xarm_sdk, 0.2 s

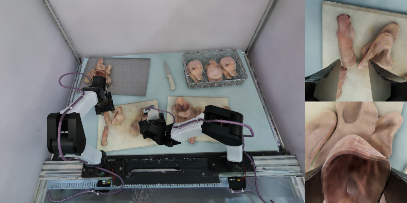R 210 68 27, 76 31 -57, 36 -93 -2, 76. L 289 301 68, 33 10 -94, 25 -97 -2, 43. Camera -200 16 931, 53 4 -85, -2 -100 -6
right.set_servo_cartesian([209.9, 68.3, 27.4, -177.8, -55.0, 19.5])
right.set_gripper_position(776)
left.set_servo_cartesian([288.7, 301.2, 67.9, -178.9, -20.2, 14.2])
left.set_gripper_position(437)

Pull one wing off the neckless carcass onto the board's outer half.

right.set_servo_cartesian([208.5, 46.2, 10.0, -186.8, -51.1, 26.2])
right.set_gripper_position(547)
left.set_servo_cartesian([272.8, 262.3, 85.0, -179.4, -14.5, 4.5])
